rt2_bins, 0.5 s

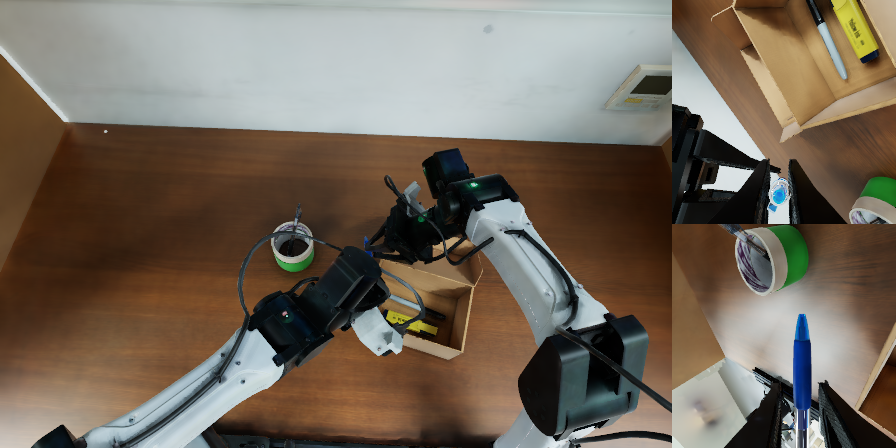R 350 -26 187, -6 69 -72, -20 -72 -66, 23. L 278 -29 202, 49 -51 -71, -39 60 -70, 11. Camera 69 33 848, 45 2 -89, 5 -100 0

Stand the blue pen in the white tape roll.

0 128 117 139 128 129 128 160 128 128 127 127 129 129 235
